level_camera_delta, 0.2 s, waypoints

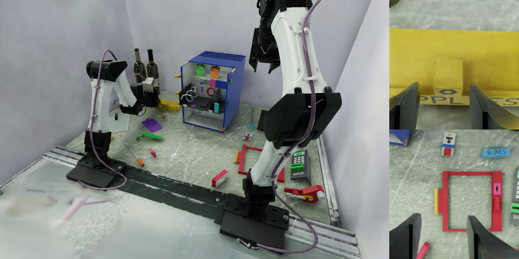R 218 223 662, 23 64 73, 95 0 -30, 35. L -229 559 1096, 32 14 94, 95 -1 -33, 39. Camera 627, 0 58 82, 100 0 0

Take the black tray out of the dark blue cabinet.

R490510522510506499499 L494488485502499499501
